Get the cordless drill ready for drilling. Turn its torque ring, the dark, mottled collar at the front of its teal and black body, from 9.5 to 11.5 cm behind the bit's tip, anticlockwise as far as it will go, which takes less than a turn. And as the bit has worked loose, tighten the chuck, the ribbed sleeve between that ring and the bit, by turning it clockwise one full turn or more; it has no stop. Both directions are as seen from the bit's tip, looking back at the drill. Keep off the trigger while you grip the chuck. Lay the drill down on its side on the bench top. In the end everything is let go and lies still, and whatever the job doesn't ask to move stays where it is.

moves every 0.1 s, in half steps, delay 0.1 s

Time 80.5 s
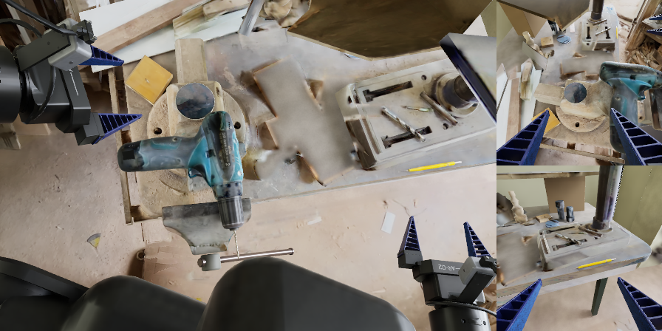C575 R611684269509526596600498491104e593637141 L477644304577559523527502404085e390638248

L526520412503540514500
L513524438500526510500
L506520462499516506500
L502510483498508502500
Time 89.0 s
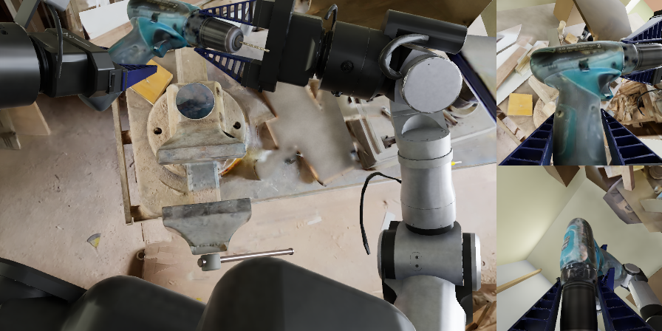C575 R497625323405518524496571430046e581641252 L479636317568559543572456446057e389628254

R500500502543476472500
R500500502545474472500
R500500502545474472500e485428526
R500500502543476472500e486430521
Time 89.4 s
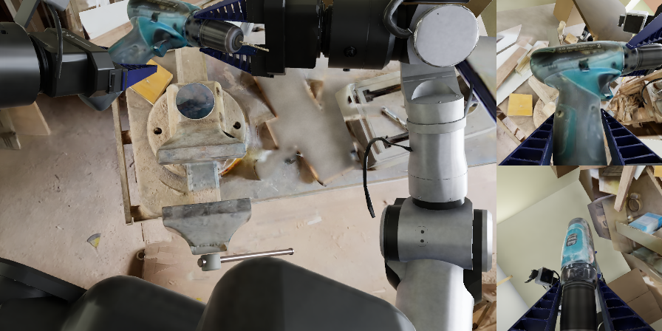C575 R497625323406531514523588459046e577628258 L479636317568558544572456446057e389628254

R500500502545476472500
R500500500545476472500
R500500502545476472500
R500500502545476472500
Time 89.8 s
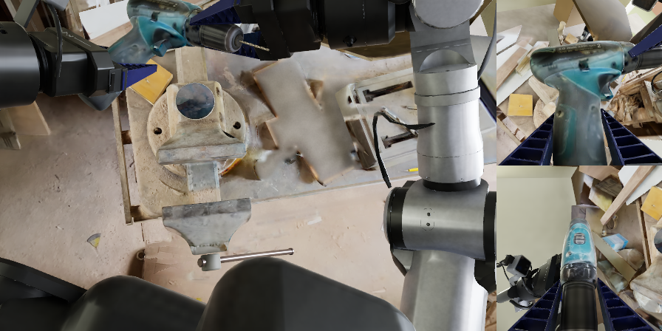C575 R497625323412546511546589496046e573616261 L479636317568558544572456446057e389628254

R500500502545476472500
R500500502545476472500
R498498502545476472500
R498498502547476471500
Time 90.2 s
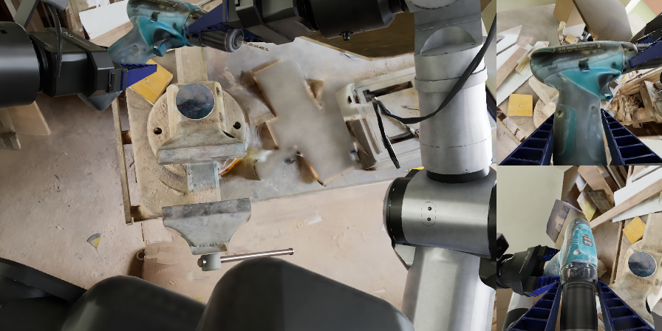C575 R498626323421560513560573533046e570609262 L479636317568558544572456446057e389628254

R498498502547474473500
R498498502547474473500
R500496502547474473500
R500494500547476473500e519484494
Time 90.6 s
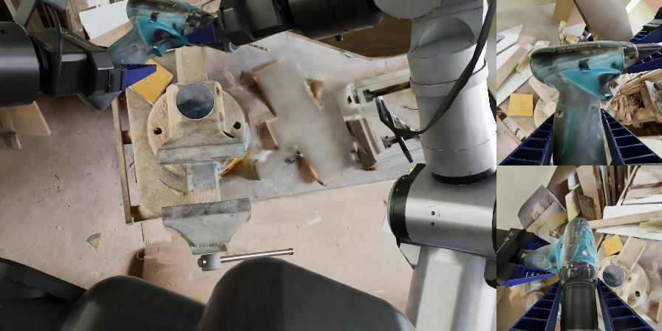C575 R498626323431569521563543565046e571606262 L478636317568559544572456447057e389628254

R498494500542478476500e519486494
R498496500538480477500
R496496501533482481500
R496496501529484483500
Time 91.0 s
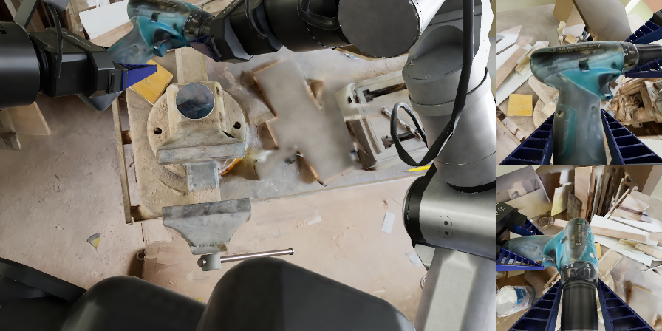C575 R498626323439574530557514581046e574604261 L479636317569558544572456446057e389628254

R496496501526486486500
R496494501524486489500
R496494501523488491500
R496496499521488491500
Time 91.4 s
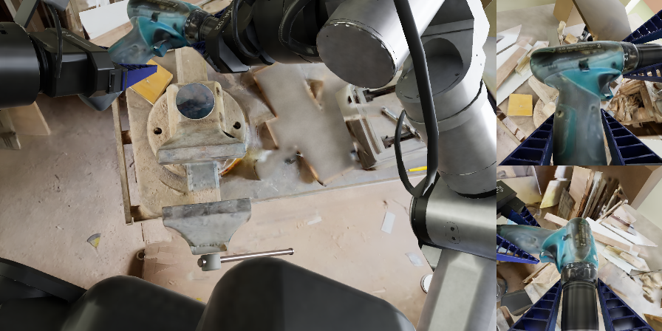C575 R499626323444574537550494587046e576604260 L479636317568558544572456446057e389628254

R496496499520488489500
R494496499520488489500
R494496499520488489500
R496496499521488491500
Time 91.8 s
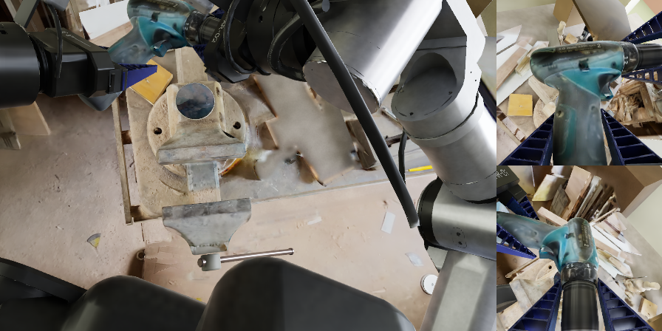C575 R499626324447573543542478588046e578604260 L479636317568558544572456446057e389628254

R496496499521488491500
R494496499520488489500
R494496499520488489500
R494496499520488489500
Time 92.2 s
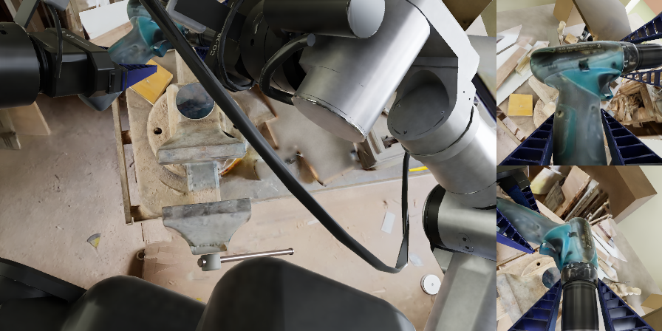C575 R499626324450571549532462587046e580604259 L479636317568559544572456446057e389628254

R496494499519488492500
R495494497519488492500
R495496497520488489500
R493496497520488489500
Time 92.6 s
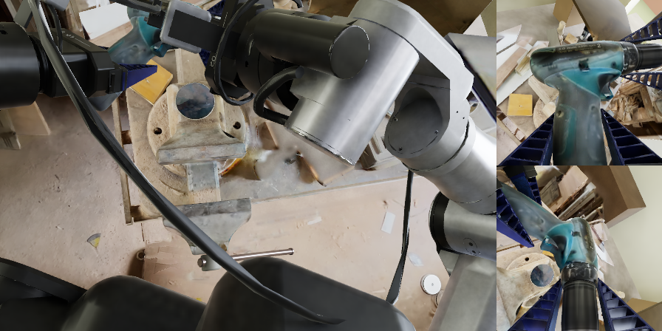C575 R499626324452568555522449583046e582604258 L479636317569558543572456446057e389628254

R493496497520488489500
R493496497520486489500
R493496497511492495500
R493496497
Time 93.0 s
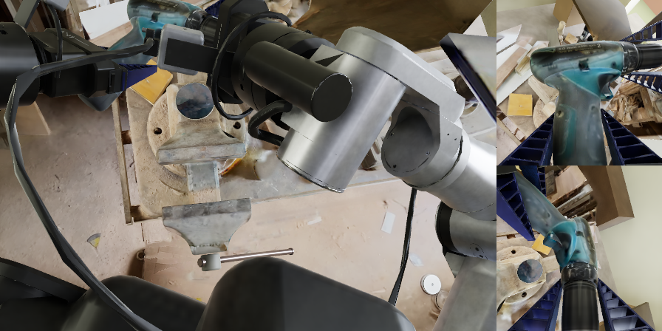C575 R499626324453565560513438578046e583605258 L479636317568558543572456446057e389628254

R493496497
R493496497
R493496497
R493496497
R495496497
R495496497
R493496497509492496500
R493496497519488492500
R500500500500500500500
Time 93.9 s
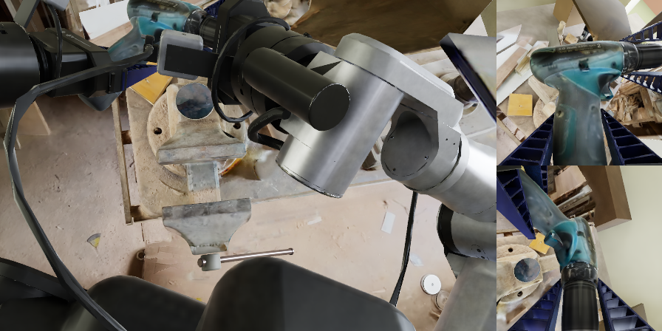C575 R499626324453563562508433574046e584605257 L479636317568558544572456446057e389628254

R500500500500500500500
hold
hold
hold
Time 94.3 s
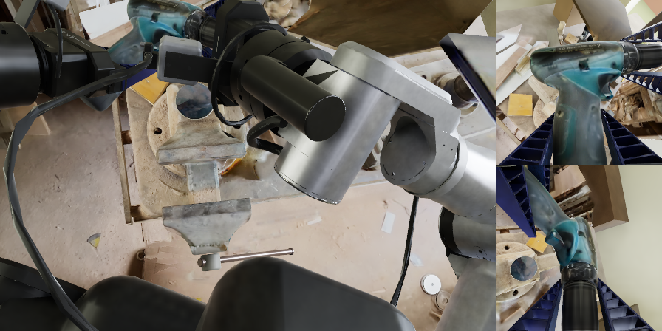C575 R499626324453563562508433574046e585605257 L479636317568559543572456446057e389628254

hold
R500498500509494496500
R500498500518490490500
R500498500529484483500
R498498500538480477500
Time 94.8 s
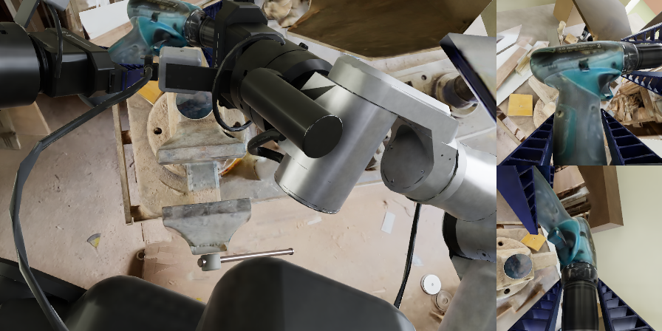C575 R499626325453558566498424565046e587606256 L479636317568558544572456446057e389628254

R498500500542478476500
R500500498542476476500
R500500498538478477500
R500500498536480478500
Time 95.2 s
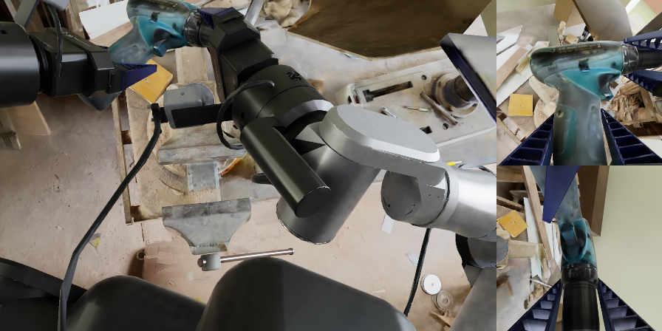C575 R499625325450545574475411538047e592609253 L479636317568559544572456446057e389628254

R500500498531482481500
R500502498525486484500
R500502500522488487500
R500502500520488489500
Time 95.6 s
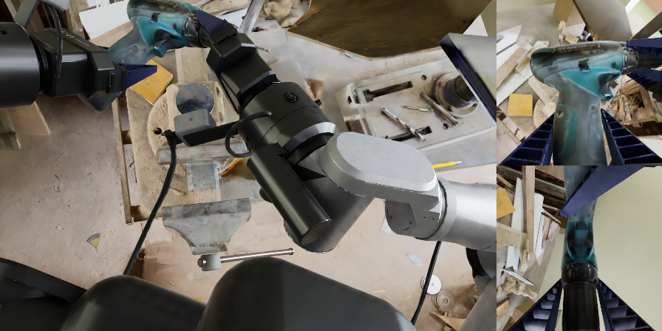C575 R499625325447536577460409516046e596612251 L479636317568559543572456446057e389628254

R500502500518490490500
R500502500518490490500
R500500500500500500500
R500500500500500500500
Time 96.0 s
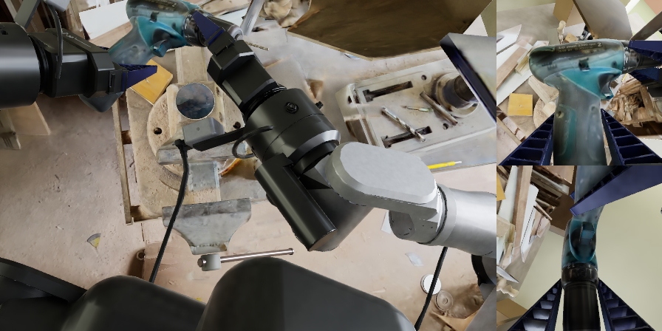C575 R499625325444532577456410506047e598613249 L479636317568559543572456447057e389628254

R498494500505498497500
hold
hold
hold
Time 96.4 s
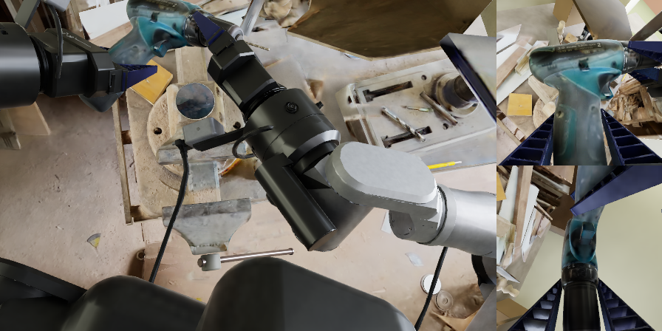C575 R499625325444531577455411504047e598613249 L479636317569559543572456446057e389628254

R500500500500500500514
R500500500500500500510
R500500500500500500506
R503500503
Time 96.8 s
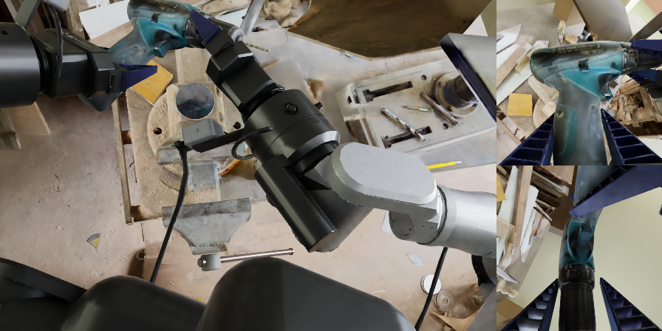C575 R498624325444531577455411503057e599613249 L479636317568559543572456446057e389628254

R503502503
hold
R511496495500496498500
R522490487499492496500
R531482481497480495500
R529480475494468493500
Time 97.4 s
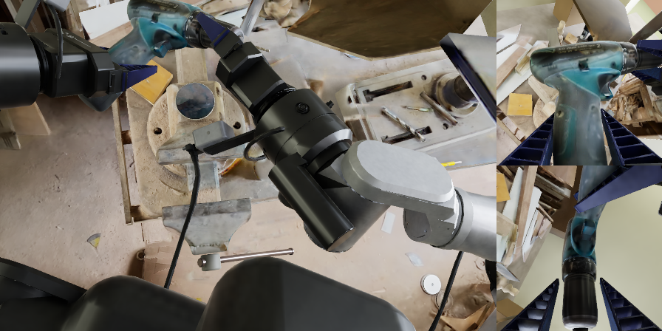C575 R501624321438534571452412501057e602606245 L479636317568559543572456446057e389628254

R526484490492462493500e522344432
R513494501490458492500e427234430
R519494512494468491500e420294454
R534488515494472491500e433362467
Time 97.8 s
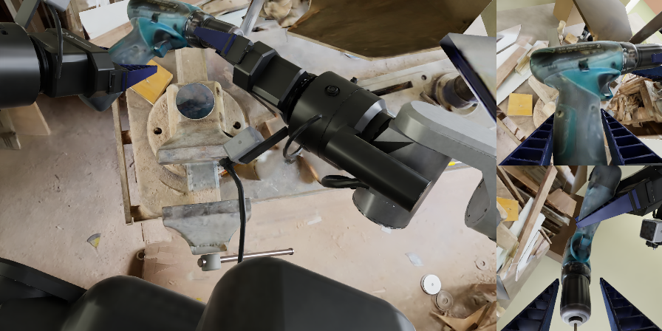C575 R499622319424537553452412493057e603585236 L479636317568559543572456446057e389628254

R539494510494482489500e460424476
R529506500491488488500e479460486
R521508502496496491500
R504502501
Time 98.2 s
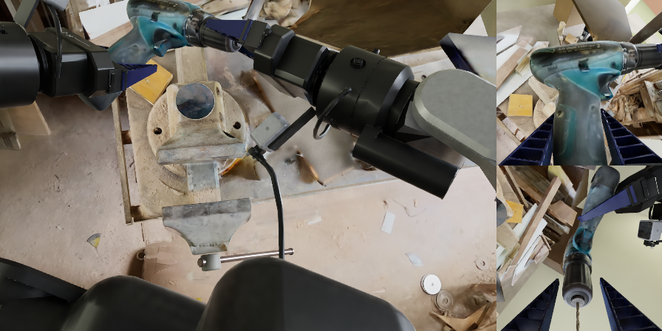C575 R504621320422542546449415491057e597572233 L479636317568558544572456446057e389628254

hold
hold
R502502500500500500488
R502504500500500498488
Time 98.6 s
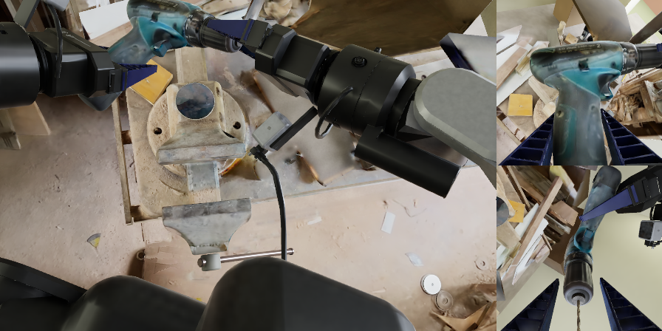C575 R504621320422542546449415491052e597572233 L479636317568558544572456446057e389628254

R502502500500500498473
R502500500500500500479
R500500500500500500488
R500500500500500500490
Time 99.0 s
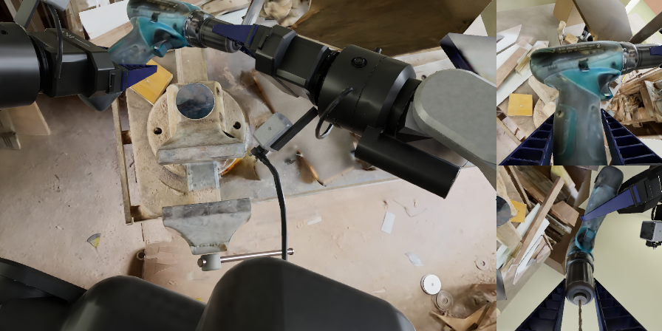C575 R504622320422543545448415491036e597572233 L479636317568559543572456446057e389628254

R500500500500500500490
R500500500500500500490
R500500500462522523490
R500500500426542545490
R500498500410550555490
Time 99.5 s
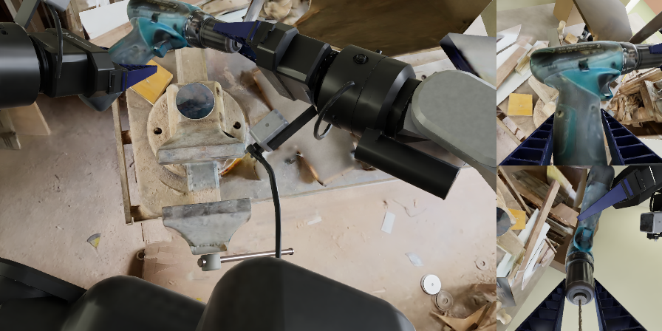C575 R504622320422543545459410515036e597572233 L479636317568559543572456446057e389628254

R500498500398556559490
R500498502387562566490
R500498502379568572490
R498500502369572576490
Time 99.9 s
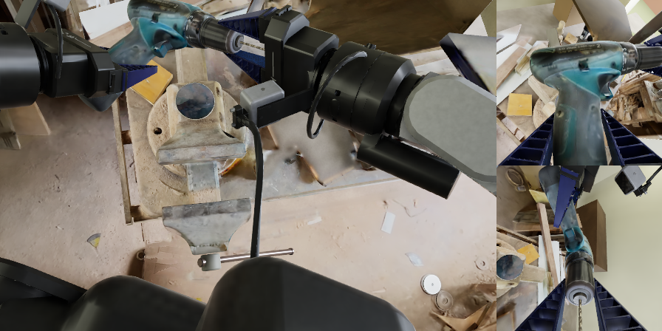C575 R504622320422542546495423563036e596572233 L479636317569559543572455446057e389628254

R498500502362576581490
R500500502358578582490
R500500500358576582490
R500500500362576579490
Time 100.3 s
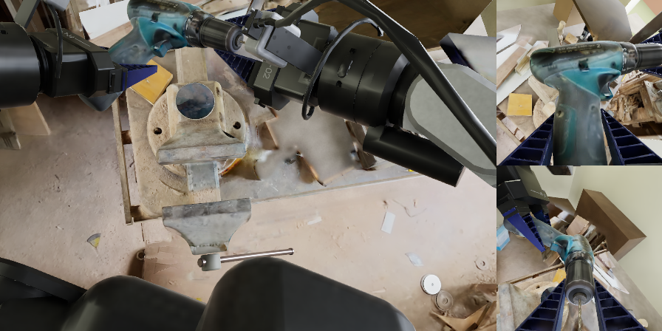C575 R504622320422542546545486588036e595572234 L479636317569558543572455447057e389628254

R500500500367572576490
R500500500375568573490
R500500500386562568490
R500500502398554559490
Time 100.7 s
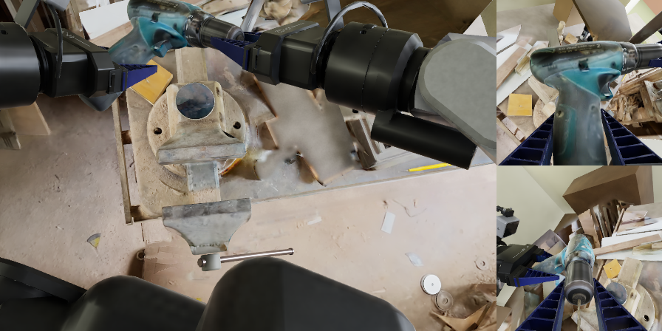C575 R505622320422542547560572535036e594572236 L479636317569558543572456446057e389628254

R500500500411548552490
R500500502453526529490
R500502500489506506490
hold
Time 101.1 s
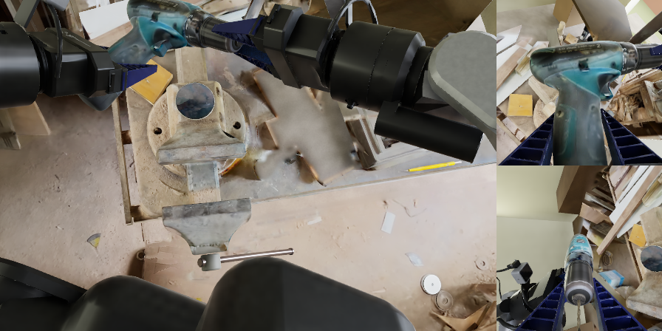C575 R505622320422542546544589493036e594572236 L479636317568558544572456446057e389628254

hold
hold
R500500500500500500514
R500500500500500500512
R500500500500500500509
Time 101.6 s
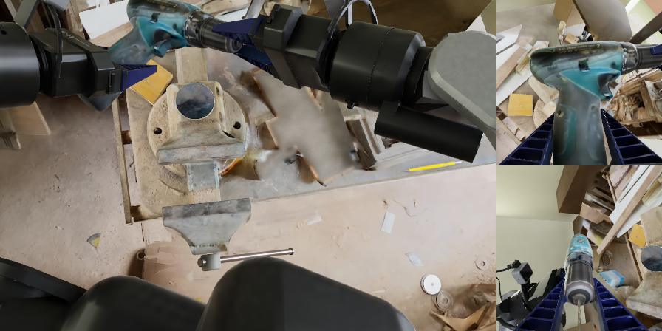C575 R505622320422542546544589493046e594572236 L479636317568559543572456446057e389628254

hold
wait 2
R500500500536480478500
R500500500574460455500
R498496500585452451500
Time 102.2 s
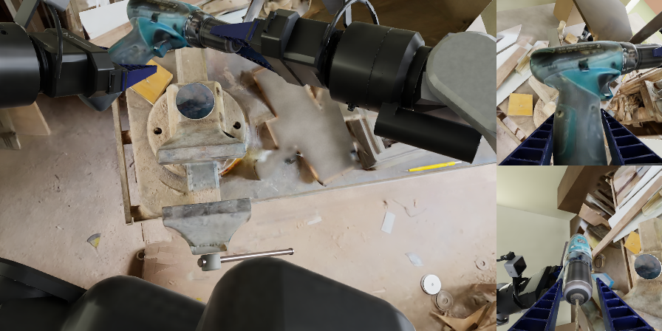C575 R505622320423543547558578523047e595573236 L479636317568559543572456446057e389628254

R498498500583452451500e521526504
R498500500585454451500e525530503
R496494499588452452500
R495498495585452451500
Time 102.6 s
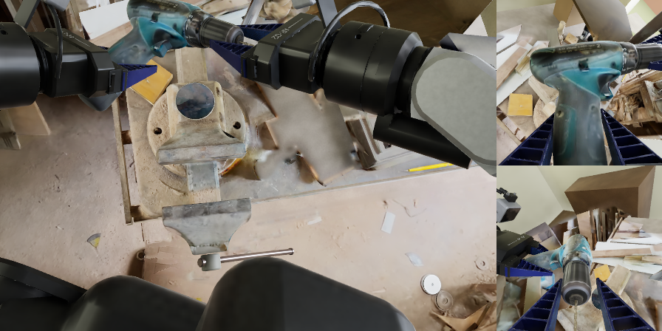C575 R505622320423543546558520579047e598576236 L479636317568559543572456446057e389628254

R497498497583452451500
R497500497585452451500
R498500498585452451500
R497500497583452451500e523536503
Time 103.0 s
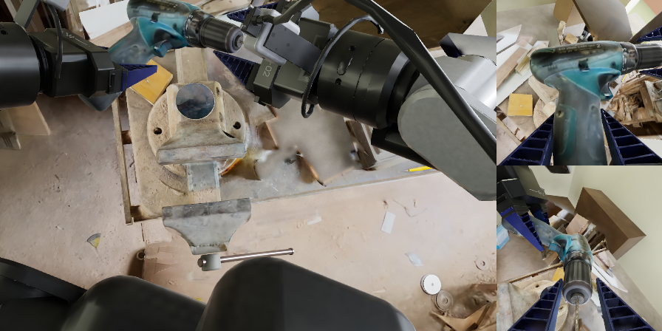C575 R505622320422543546521449583047e601580236 L479636317568559543572456446057e389628254

R500498498585452451500e526542505
R499500496584452453500
R497500497583452451500
R497500497547474473478
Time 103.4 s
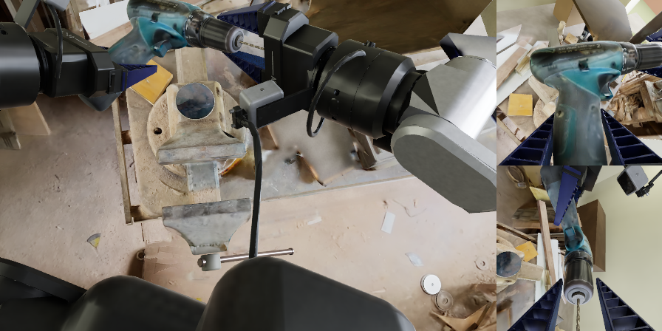C575 R505622320422543546470411534047e604586237 L479636317568559543572456446057e389628254

R497500497511494495478
R500500498500500500487
R500500500500500500490
R500500500500500500490
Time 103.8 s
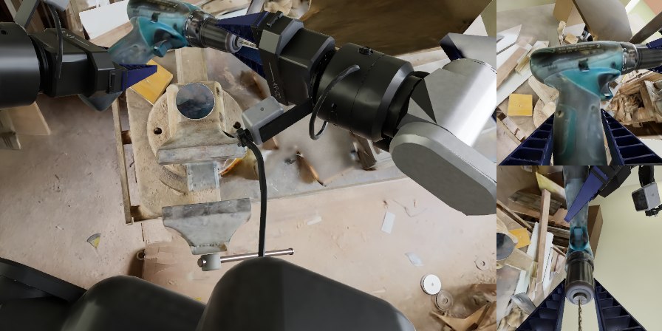C575 R504622320422543546467410529035e605587237 L479636317568558543572456446057e389628254

R500500498500498500490
R500500498466518522490
R500500500429540542490
R498498500419546549490
R498498500418544547490
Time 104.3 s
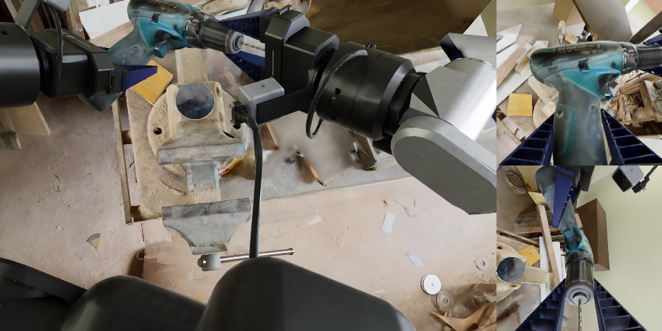C575 R505622320422542546500426568036e603584236 L479636317569558543572456446057e389628254

R498498502419544549490
R498498500419544549490
R498500500418544547490
R500500500418544547490e493500508
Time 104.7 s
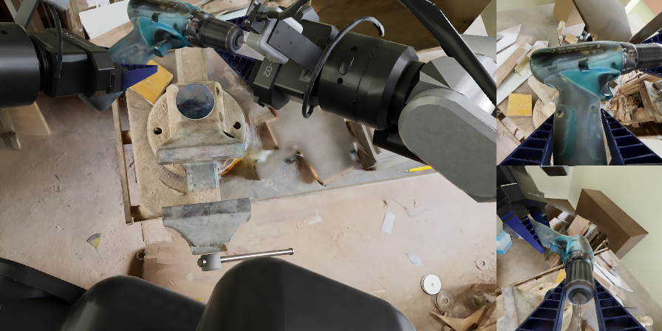C575 R504622320422542546545486588036e601581237 L479636317569558543572455447057e389628254

R500500500418544547490e497504507
R498500500419544549490
R498500502419546549490
R500498502419544549490
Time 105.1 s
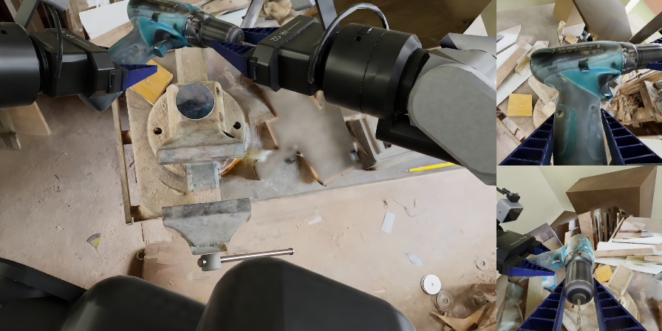C575 R504622320422542546563554556036e600580237 L479636317569558543572456446057e389628254

R500498502419544549490
R500498502419546549490
R500500502418546547490
R500500502419544549490e504508501
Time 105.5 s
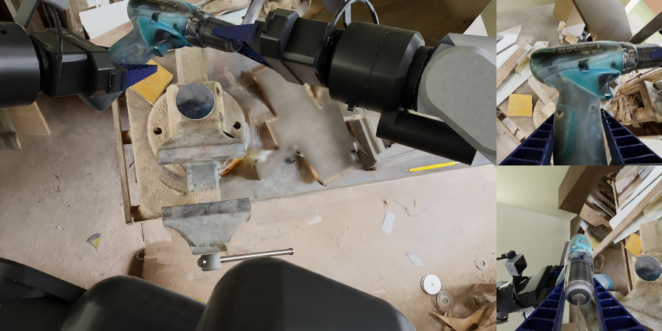C575 R504622320422543546543590489036e599579237 L479636317569558543572456446057e389628254

R500500500419544549490e508510500
R500500500419544549490
R502500500453526527522
R502500500489506506522
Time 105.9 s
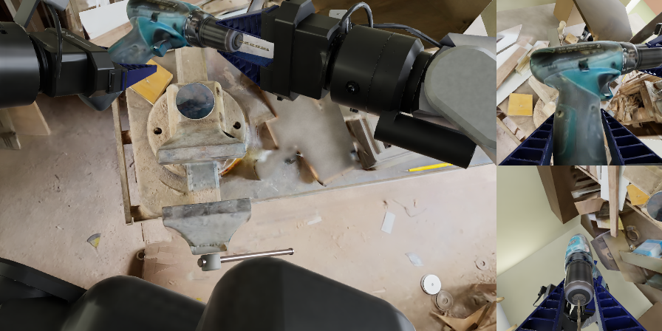C575 R504622320422543546506578437040e599579237 L478636317568559543572456446057e389628254

R500500500500500500515
hold
hold
hold
